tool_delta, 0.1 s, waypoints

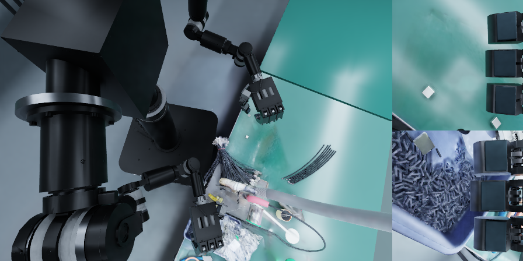R 59 888 -160, -15 98 -16, 43 21 88, 13, tips -112 -72 124, -90 -88 119, -67 -106 120, -45 -125 113. L 275 816 357, 2 99 12, 83 5 -55, 31, tips -112 68 129, -100 102 127, -78 123 128, -54 140 120. Base. Camera 920, 0 95 32, 100 0 0

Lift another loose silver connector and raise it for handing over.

R503498504500500500499t500500500i500500500m500500500r500500500 L501500500500500500499t500501500i500500500m500499500r500500500 B500500500
